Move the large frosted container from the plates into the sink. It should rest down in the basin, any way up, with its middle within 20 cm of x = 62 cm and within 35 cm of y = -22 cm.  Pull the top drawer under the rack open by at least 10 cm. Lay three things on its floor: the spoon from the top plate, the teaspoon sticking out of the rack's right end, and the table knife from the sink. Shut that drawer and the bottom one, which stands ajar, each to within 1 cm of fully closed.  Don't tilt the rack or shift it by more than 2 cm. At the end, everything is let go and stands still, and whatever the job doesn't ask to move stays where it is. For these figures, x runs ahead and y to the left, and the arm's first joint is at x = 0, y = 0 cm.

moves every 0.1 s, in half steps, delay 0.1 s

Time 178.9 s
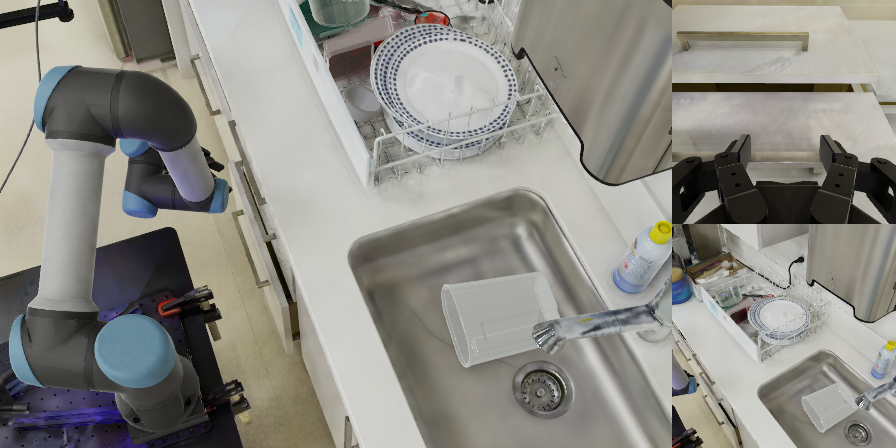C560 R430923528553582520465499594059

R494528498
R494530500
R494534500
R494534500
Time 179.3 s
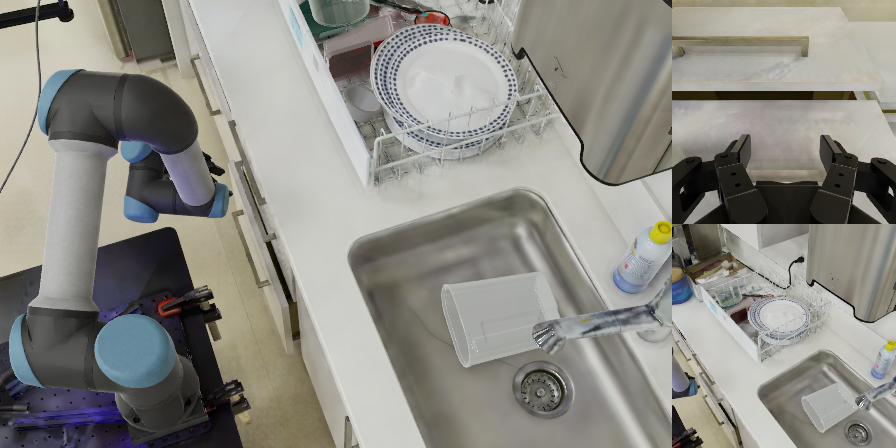C560 R430928529554582520466499594059

R494534498
R494534500499498498500
R494534500
R494528500
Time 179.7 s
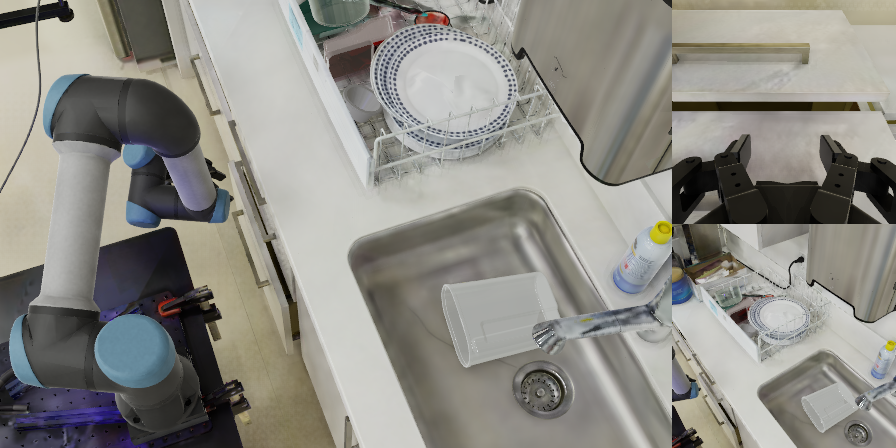C560 R430934529554582520465500594059

R494528498
R494530498
R494534500501500498500
R494534500
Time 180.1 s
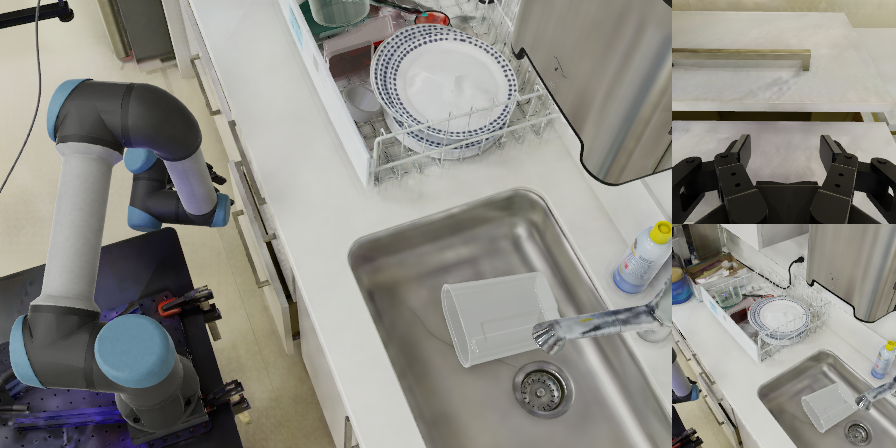C560 R430940529554582520465500594059

R494534500
R492534498
R492534498
R494528498
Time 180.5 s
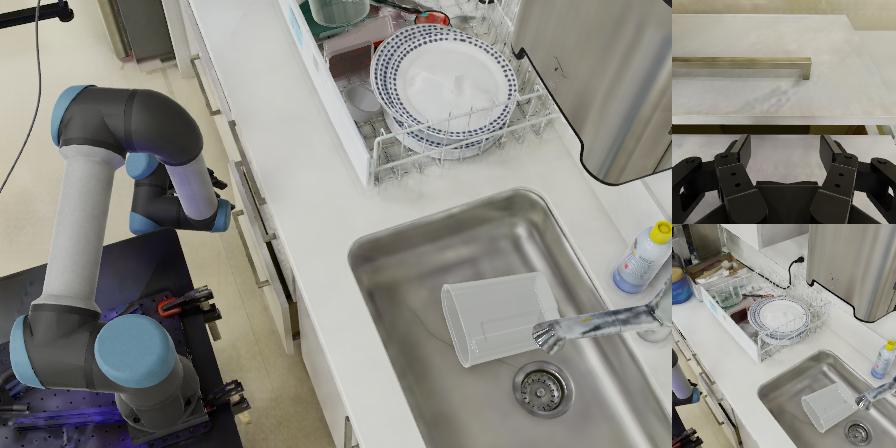C560 R430946529555581520466500594059

R494528500
R494530500
R494534500501500498500
R494534498
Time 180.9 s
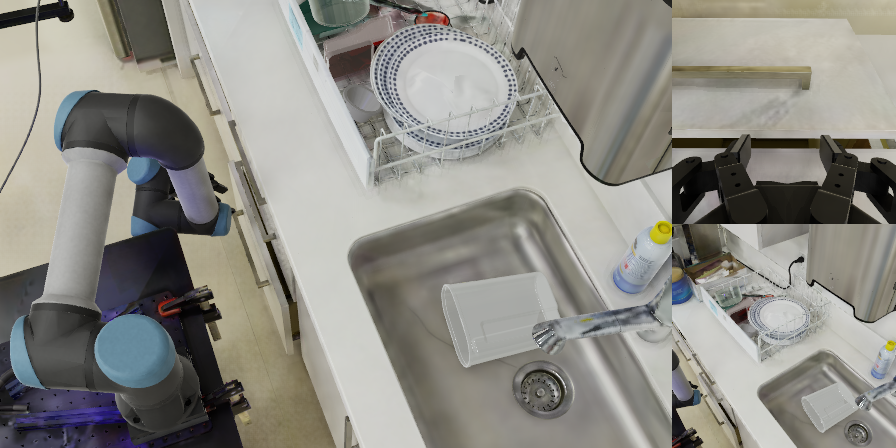C560 R430951530555581520466500594059

R494534498
R494534498
R494534500
R494528500
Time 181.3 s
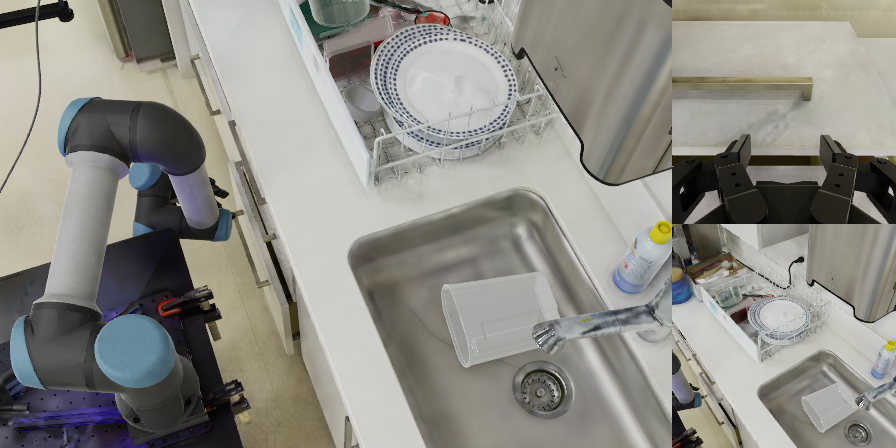C560 R429956530555581521466500594059

R496528501501498496500
R496530499
R498530499
R504526501499500496500
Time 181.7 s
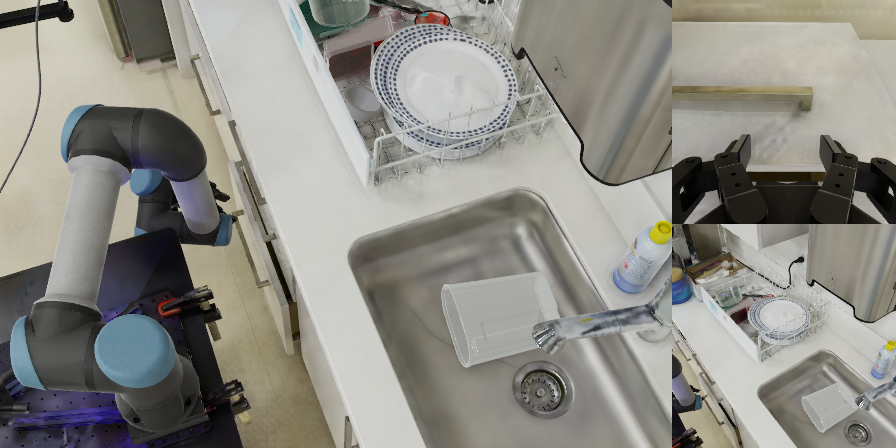C560 R430962531557580521465499594059

R509522505502500492500
R519516507503500488500
R521508506503500488500
R521502506503500488500
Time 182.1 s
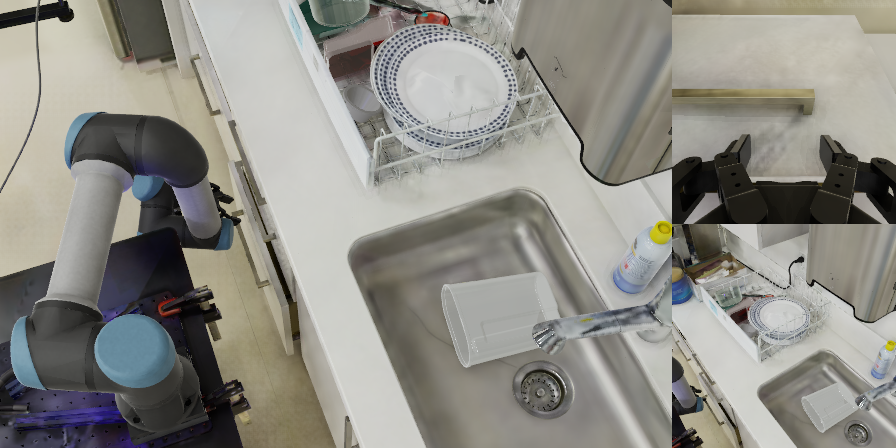C560 R432965532560577523465499594059

R521502506503500490500
R519502505503500490500
R520502503502500492500
R516502502502500492500
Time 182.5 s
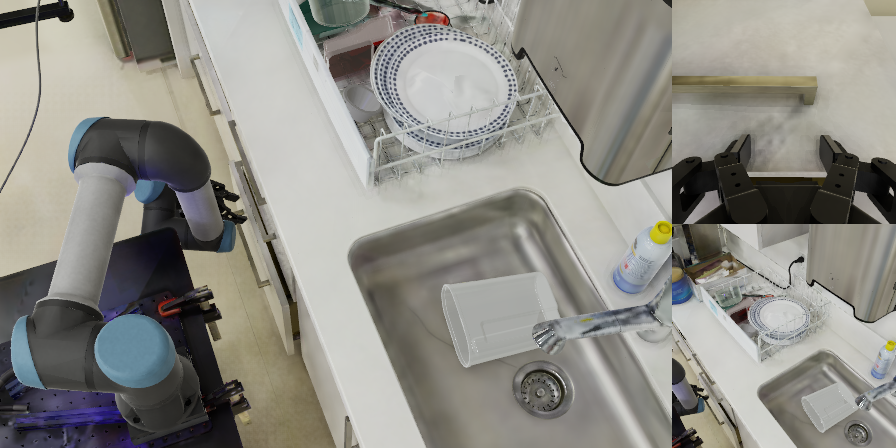C560 R436965534565572524465500594059

R516502502502500494500
R514502502502500492500
R514502502502500494500
R512500501500500494500
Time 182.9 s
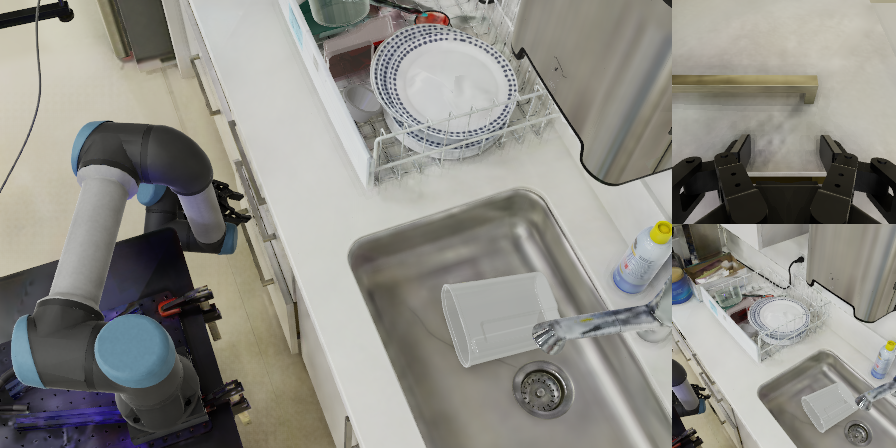C560 R439965534568569526465499594059

R510500501
R510500501501500496500
R508502500501500496500
R508502500
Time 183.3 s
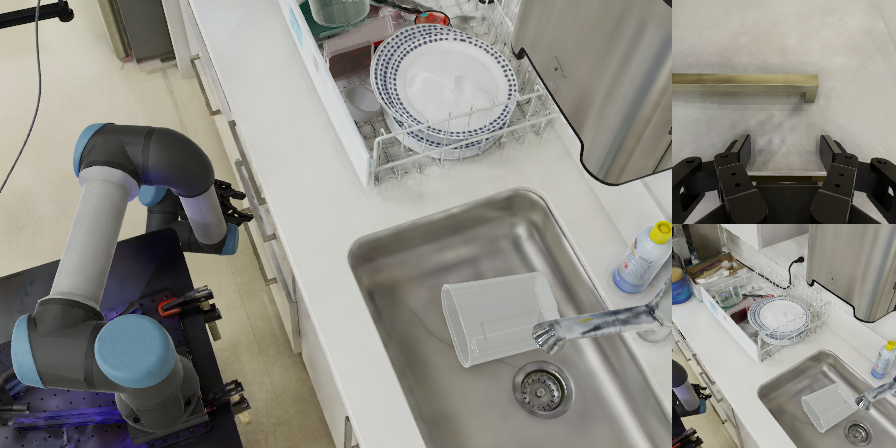C560 R440965535569567526465499594059

R508500500499500496500
R506500500
R506500500501500496500
R506500500
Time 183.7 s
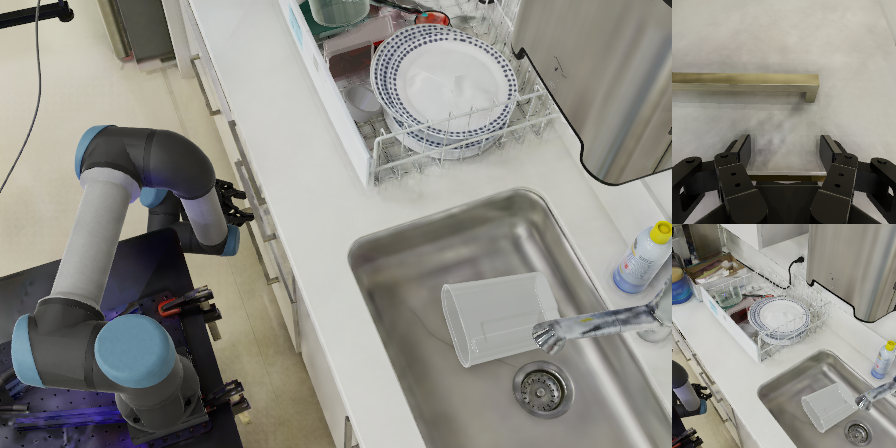C560 R441965535570566527465500594059

R506500500
R506500500501502498500
R506500500501502496500
R508500500
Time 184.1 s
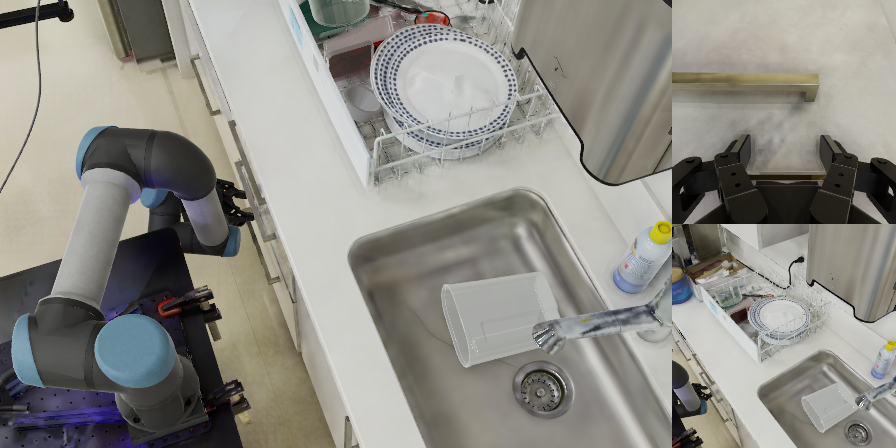C560 R442965536571565527465499594059

R506500500
R504502499
R504502499501500498500
R504500499
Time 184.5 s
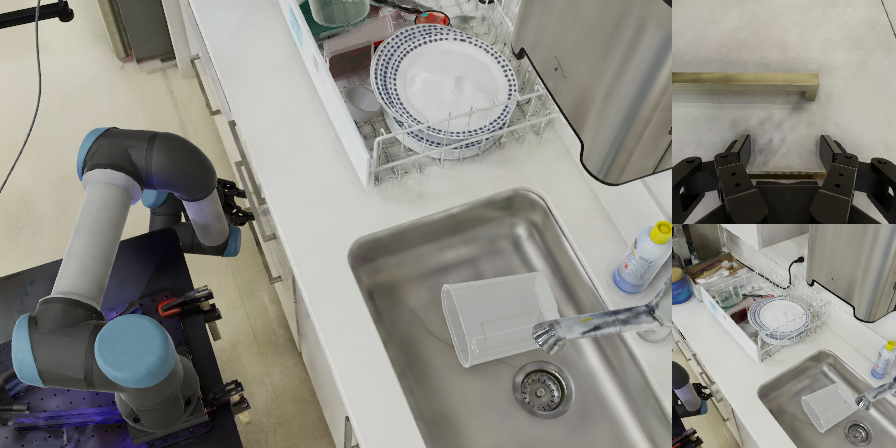C560 R443965536572564527465499594059

R504500499
hold
hold
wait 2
R488488492497500503525
